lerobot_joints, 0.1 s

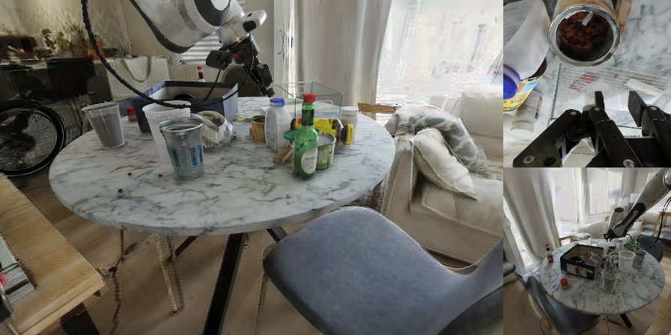R joints -21 34 3 -104 -34 166 42, 727 -221 134, 42 -25 -87, 51 86 0, 32. Camera 94 -646 275, 70 55 -46, 60 -80 -4
{"j1.pos": -20.9, "j2.pos": 34.2, "j3.pos": 3.2, "j4.pos": -104.4, "j5.pos": -33.7, "j6.pos": 166.3, "j7.pos": 42.2, "grip.pos": 36}

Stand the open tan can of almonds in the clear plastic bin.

{"j1.pos": -18.1, "j2.pos": 32.3, "j3.pos": 0.0, "j4.pos": -108.7, "j5.pos": -36.1, "j6.pos": 169.7, "j7.pos": 46.2, "grip.pos": 36}
